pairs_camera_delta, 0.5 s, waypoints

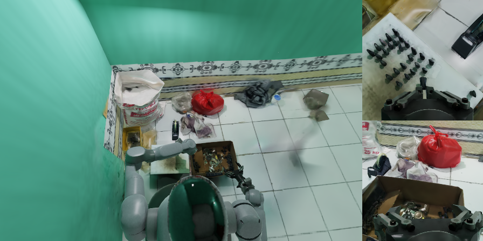R 348 315 1271, -27 -46 84, 94 -31 13, 97. L -39 253 1415, -30 29 91, 67 -61 42, 5. Camera 1534, 0 -44 -90

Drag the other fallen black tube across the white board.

L: position x=+12 y=+7 z=+12 rotation rx=+2.5 ry=-3.0 rz=-10.3 grip=-3
